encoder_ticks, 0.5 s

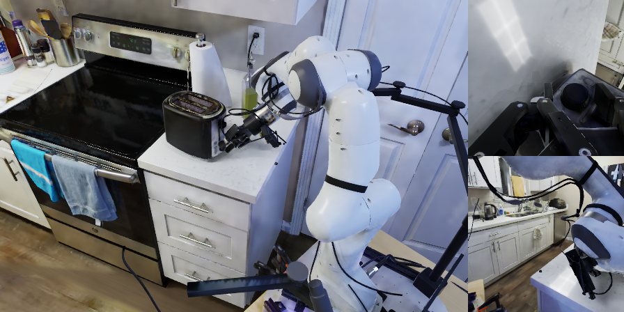R joints -17 18 -11 -122 66 111 -65, 563 -79 43, 33 74 -58, -9 64 77, 48. Camera -222 630 863, 56 -54 -63, -69 -73 1
1856,2247,1924,661,2802,3316,1309,48

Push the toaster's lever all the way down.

1858,2238,1923,651,2797,3317,1320,48
